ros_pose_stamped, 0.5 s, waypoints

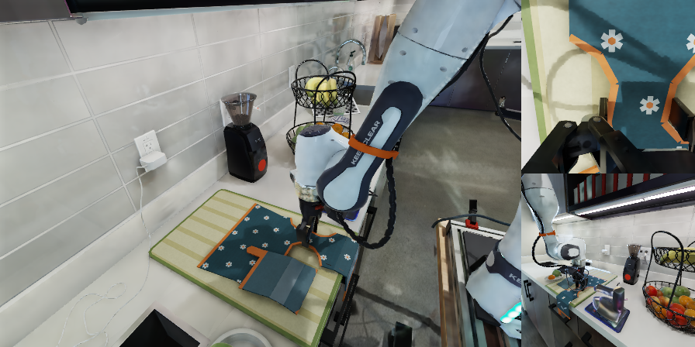R 455 24 26, 0 0 -100, 5 100 0, 60. Camera 301 537 603, 43 -72 -54, -88 -47 -7
pose: {position: {x: 0.4554, y: 0.0241, z: 0.0265}, orientation: {x: 0.026, y: 1.000, z: -0.001, w: 0.002}}
gripper: {position: 0.0599}

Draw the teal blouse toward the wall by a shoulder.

pose: {position: {x: 0.5678, y: 0.0228, z: 0.0227}, orientation: {x: 0.025, y: 1.000, z: -0.001, w: -0.001}}
gripper: {position: 0.0194}
